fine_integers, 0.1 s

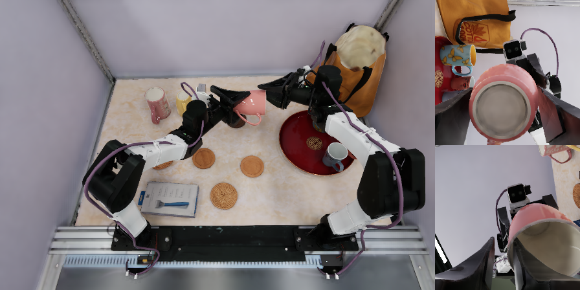R 399 -97 297, 50 86 -13, -27 1 -96, 23. L 389 -44 252, 72 -69 -1, 1 0 100, 78. Camera -107 17 855, 49 4 -87, 1 -100 -4
39891,-9666,29665,-15796,6443,-2100,2265,38926,-4414,25183,14823,6361,6279,7762

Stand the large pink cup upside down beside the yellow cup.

39808,-10183,29756,-15846,6279,-2178,2192,38939,-4475,25491,14781,6259,6348,3687
